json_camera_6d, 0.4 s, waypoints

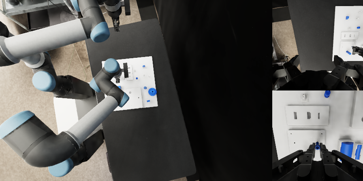R -128 -105 1038, 0 9 100, 11 99 -9, 11. L -108 -384 821, 0 9 100, 10 99 -9, 85. Camera 1081, 0 -10 -100
{"right": {"position": [-0.128, -0.105, 1.038], "rotation": [0.994, -0.105, 0.012, 0.106, 0.990, -0.091], "gripper": 0.011}, "left": {"position": [-0.108, -0.384, 0.821], "rotation": [0.995, -0.095, 0.013, 0.096, 0.991, -0.094], "gripper": 0.085}}

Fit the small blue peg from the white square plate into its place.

{"right": {"position": [-0.129, -0.105, 1.042], "rotation": [0.994, -0.107, 0.012, 0.108, 0.990, -0.093], "gripper": 0.000}, "left": {"position": [-0.108, -0.384, 0.820], "rotation": [0.995, -0.097, 0.013, 0.097, 0.991, -0.093], "gripper": 0.085}}
